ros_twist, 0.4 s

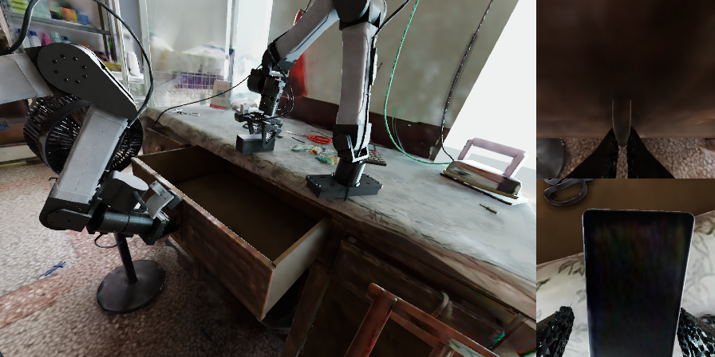R 276 -251 284, -5 15 -99, 98 22 -2, 80. L 125 13 76, 42 -71 -56, -86 -51 0, 9. Camera -391 -21 498, 82 -35 -44, -32 -94 15

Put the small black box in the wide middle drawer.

right_twist: {linear: {x: 0.000, y: 0.000, z: 0.001}, angular: {x: 0.00, y: 0.00, z: 0.00}}
right_gripper: {position: 0.080}
left_twist: {linear: {x: 0.000, y: 0.000, z: 0.000}, angular: {x: 0.00, y: 0.00, z: 0.00}}
left_gripper: {position: 0.000}
